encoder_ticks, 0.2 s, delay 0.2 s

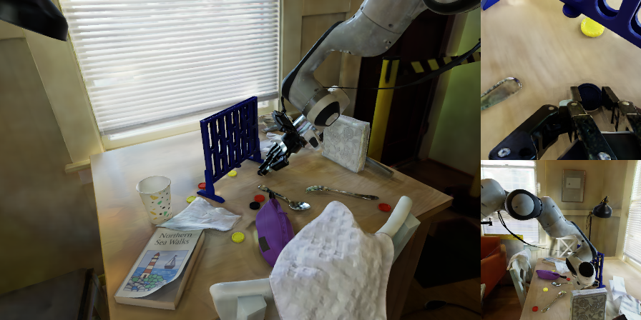R joints 1 57 0 -91 93 148 48, 730 86 14, 46 55 -70, 77 -64 0, 29. Camera 174 731 510, 63 -61 -47, -72 -70 -6
2059,2695,2050,1015,3109,3732,2594,29

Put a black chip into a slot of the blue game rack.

2069,2685,2049,1001,3106,3742,2602,0
